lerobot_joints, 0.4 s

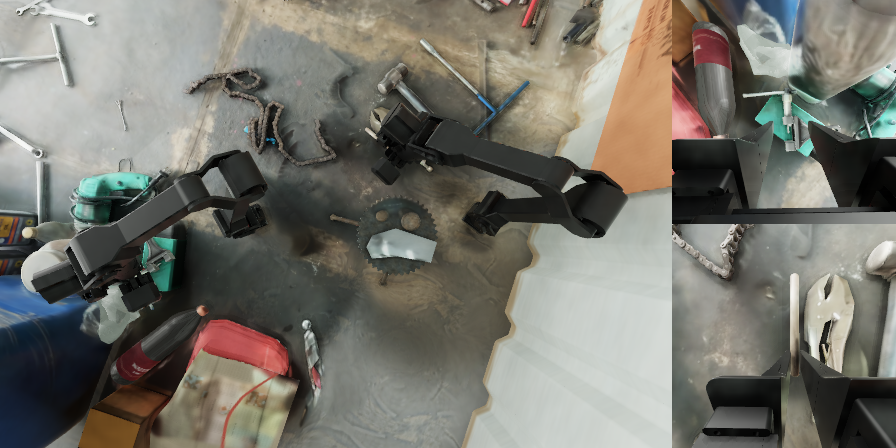R joints 3 82 46 -35 2 5, 175 -74 59, 22 24 -95, 76 -65 1, 8. L joints -175 63 55 -56 1 0, -125 534 168, -21 39 -90, 87 49 1, 40. Camera -50 55 861, 4 3 -100, 0 -100 -3
{"right_j1.pos": 3.2, "right_j2.pos": 82.1, "right_j3.pos": 45.9, "right_j4.pos": -35.0, "right_j5.pos": 2.2, "right_j6.pos": 5.1, "right_grip.pos": 9, "left_j1.pos": -174.6, "left_j2.pos": 63.0, "left_j3.pos": 55.2, "left_j4.pos": -56.1, "left_j5.pos": 0.7, "left_j6.pos": 0.3, "left_grip.pos": 47}

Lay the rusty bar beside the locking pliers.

{"right_j1.pos": 6.8, "right_j2.pos": 80.6, "right_j3.pos": 43.9, "right_j4.pos": -34.3, "right_j5.pos": 1.9, "right_j6.pos": 4.9, "right_grip.pos": 0, "left_j1.pos": -174.6, "left_j2.pos": 63.0, "left_j3.pos": 55.2, "left_j4.pos": -56.1, "left_j5.pos": 0.7, "left_j6.pos": 0.3, "left_grip.pos": 47}
